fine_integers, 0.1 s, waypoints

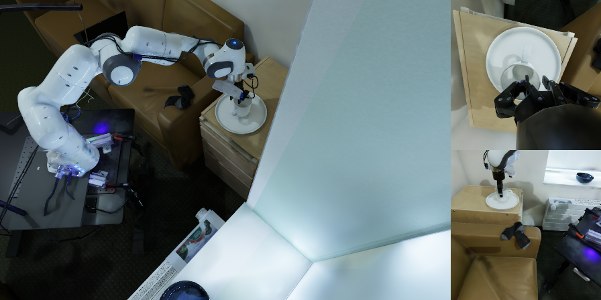R 696 283 283, 4 -4 -100, -81 58 -5, 38. Camera 599 -587 1434, 2 46 -89, 100 -5 0
69603,28319,28270,-14268,27746,-781,3808

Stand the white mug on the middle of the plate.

69124,28277,28657,-14250,27738,-773,3791
